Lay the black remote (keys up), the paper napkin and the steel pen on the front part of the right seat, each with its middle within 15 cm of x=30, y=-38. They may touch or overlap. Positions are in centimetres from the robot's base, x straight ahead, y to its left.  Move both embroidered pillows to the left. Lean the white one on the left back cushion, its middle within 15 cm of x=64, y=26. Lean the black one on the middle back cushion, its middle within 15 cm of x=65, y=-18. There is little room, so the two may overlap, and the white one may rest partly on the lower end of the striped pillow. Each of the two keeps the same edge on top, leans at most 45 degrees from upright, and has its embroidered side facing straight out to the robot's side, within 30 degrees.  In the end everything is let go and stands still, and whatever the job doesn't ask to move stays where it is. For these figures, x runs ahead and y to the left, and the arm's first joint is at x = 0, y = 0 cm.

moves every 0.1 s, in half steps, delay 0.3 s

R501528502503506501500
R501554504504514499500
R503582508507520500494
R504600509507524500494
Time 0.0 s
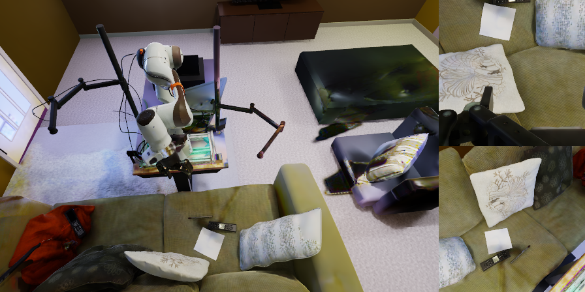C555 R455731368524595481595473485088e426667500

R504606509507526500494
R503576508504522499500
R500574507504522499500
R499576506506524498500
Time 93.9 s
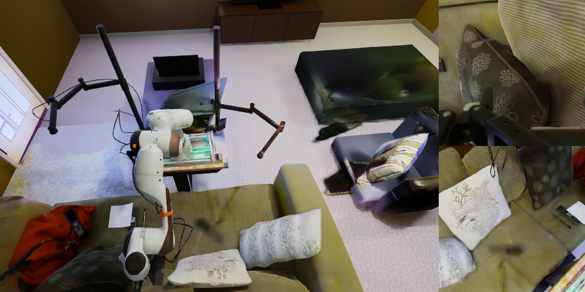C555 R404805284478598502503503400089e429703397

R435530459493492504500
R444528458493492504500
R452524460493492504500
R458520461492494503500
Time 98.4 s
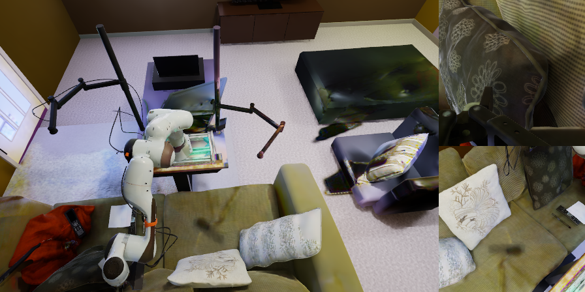C555 R381815280476597499507501400089e420714392

R463582488
R463572484
R465564480
R475544476
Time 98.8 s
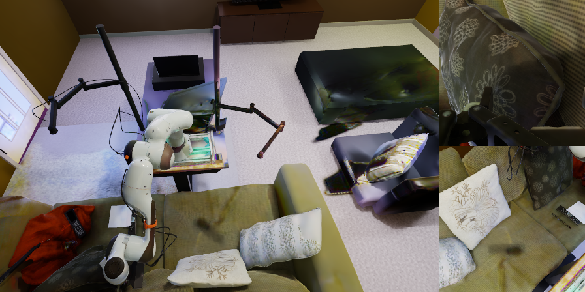C555 R378824282475597500506502400089e419717391

R482530473
R488508493500496500500
R490494514506496501500
R488482537512494500500
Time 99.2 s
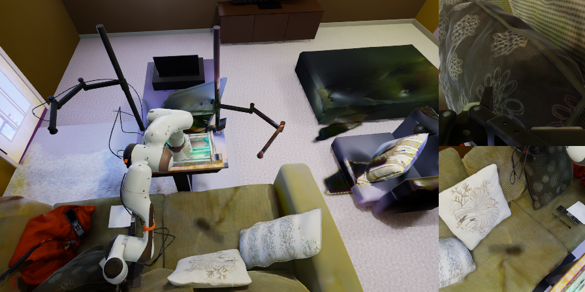C555 R374831283475597501506502400089e417721390

R489472560517494501500
R491464578520494501500
R490460590521494503500
R490460598522494505500
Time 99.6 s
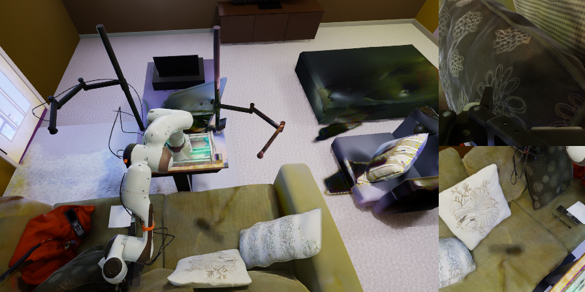C555 R373831285475597502508504400089e417721391

R489462600522492505500
R489466596520492506500
R490472590519494504500
R491482566515496505500
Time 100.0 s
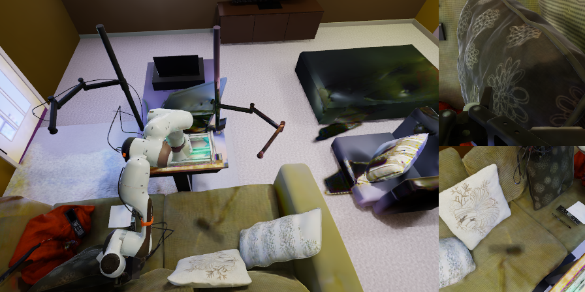C555 R372826294476597509511512401089e418712393

R492492546511496505500
R492498527508496504460
R490500518506496506460
R491502511506496506460
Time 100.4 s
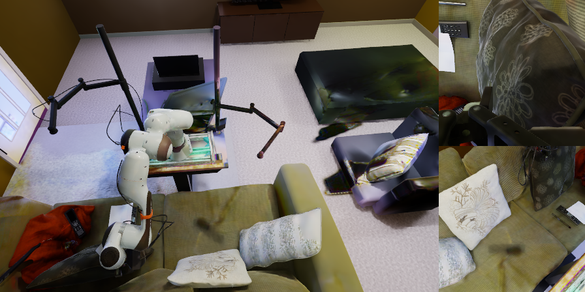C555 R372822304476596514513518402089e419704397

R488504510506498506460
R485508514506498506460
R485512517506498506460
R486516519508500504460
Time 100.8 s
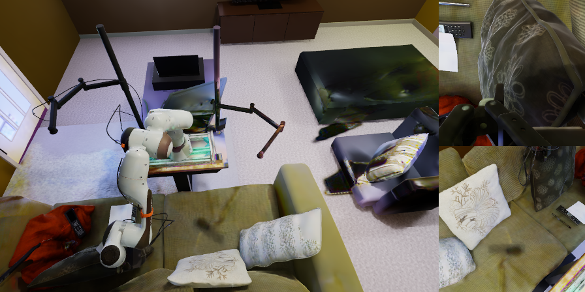C555 R373820305475596514514518403063e419703398

R484520520508500504460
R483522521507500503470
R484522520507500503472
R484522520507500503472
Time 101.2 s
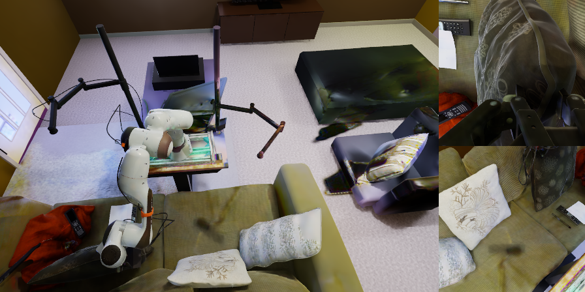C555 R373819304475596514514518403030e419702398

R484522520507500503472
R484522520507500503490
R484522520507500503490
R483522518507500503490
R483522518507500503490
R485496517507500503490
R487470516507500503490
R490438514507500503490
R494406506505500504490
R497390499
R500384493
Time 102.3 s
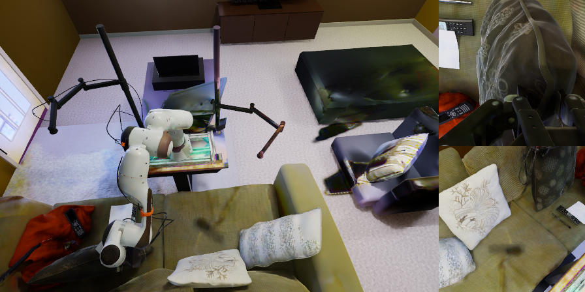C555 R373818305475596515514519403028e419701399

R498408489
R497436488
R496460486
R494474487
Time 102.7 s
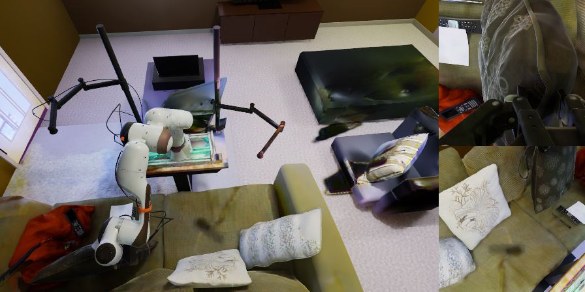C555 R373808307476595518514521403028e420697401

R494478487
R494478487
R497480488
R498484489
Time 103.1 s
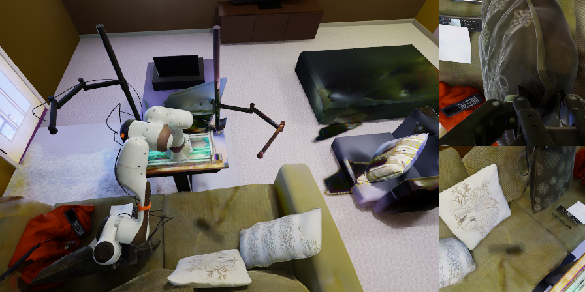C555 R373804307475595517514521403028e420695402

R499490491
R501498494
R501502497
R502504499
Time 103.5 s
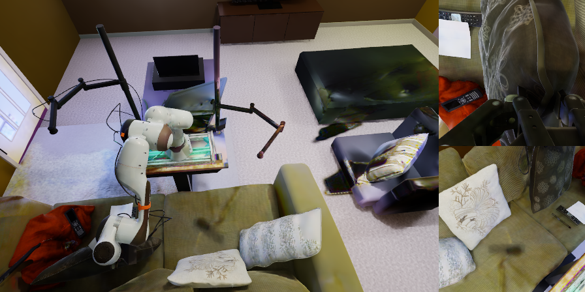C555 R372801306473595517514521403028e420695403

R523506499
R547504498497502499490
R574504499494502499490
R595504502492502498490
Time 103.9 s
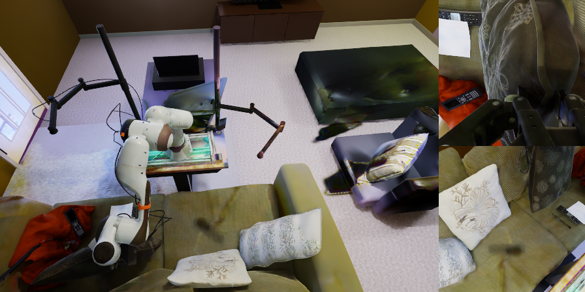C555 R372801305473595517514521403028e420695403

R586504508493502497490
R588506509491502497490
R589510511491502497490
R567510511491502497490
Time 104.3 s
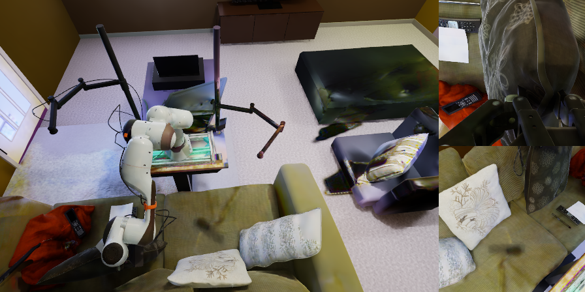C555 R381801304472595516512520403028e424694403

R570520512492502496490
R571528510492502496490
R570540509491502497490
R572548508492500498490
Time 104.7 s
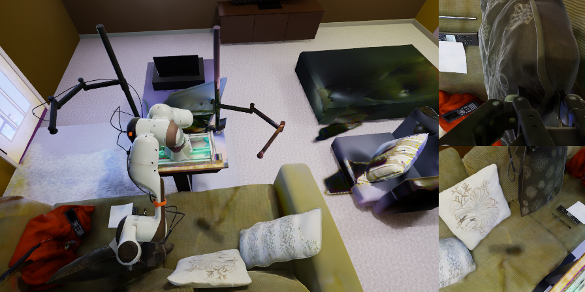C555 R393802304472595514511518402028e428692404

R569554507493500497490
R563556504493500497490
R545546499492500496490
R537544497493500497490
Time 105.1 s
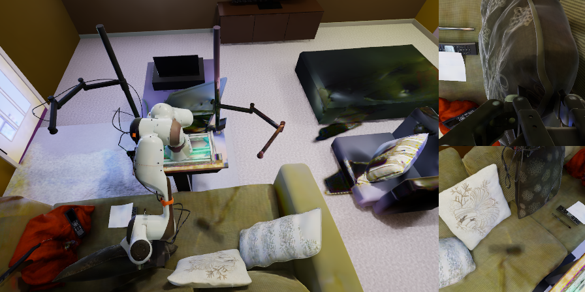C555 R402806305471595513509516402028e431692404

R533542495495498496490
R532542494495498496490
R530542495495498496490
R526540492495498496490
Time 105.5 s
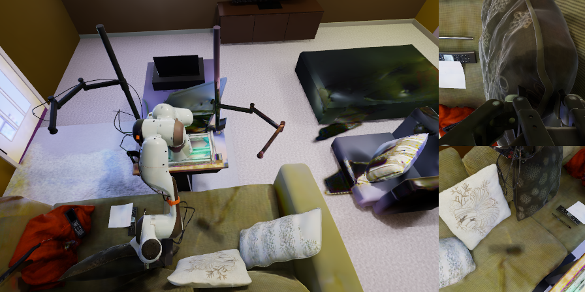C555 R408810306470595512508515402028e434692404

R523538495495498496490
R522536493494498494490
R519536492492498496490
R519536492492498496490
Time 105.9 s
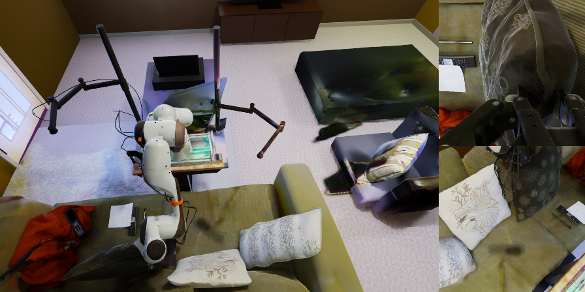C555 R412813306470595512508516402028e435693403

R517532493495498496490
R512528492495498496490
R507526493495498496490
R504524492495498496490
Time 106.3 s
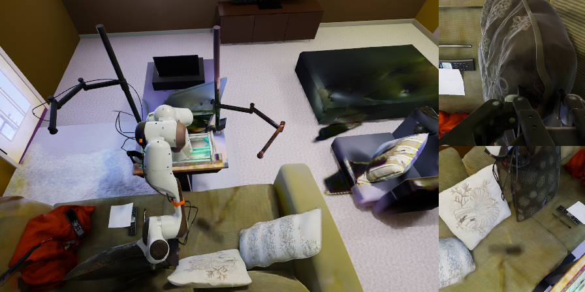C555 R414815306470595512508515401028e436694403

R504522492495498496490
R504522492495498496490
R503522493495498496490
R499518496
R496514498
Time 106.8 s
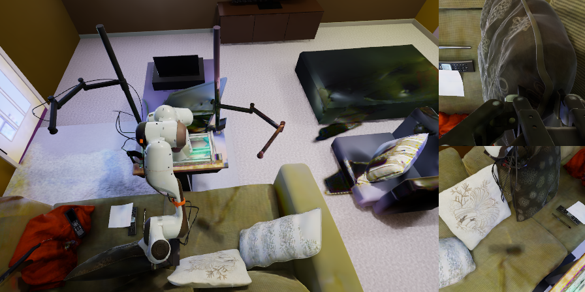C555 R415816306470595511508514401027e436694403

R497514499
R496514501499500498540
R496514501499500498540
R497512502501500497540
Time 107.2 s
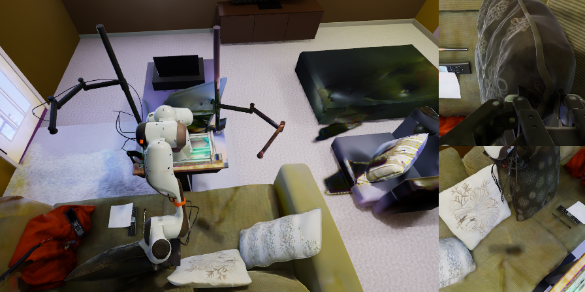C555 R416817305470595510508513401028e436695402

R494510509503500498540
R494504513504500499540
R496500512504500499536
R499496510504500499527
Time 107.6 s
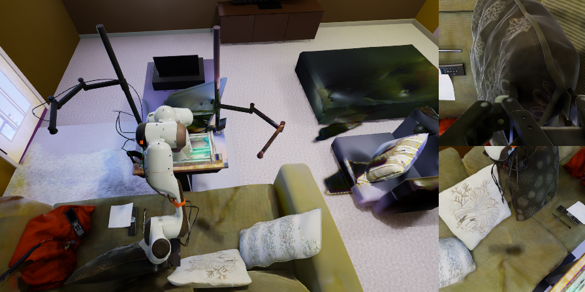C555 R416818304471595507509510401048e436695402

R503494505503500501519
R507492503502500499510
R508492502
R508492502
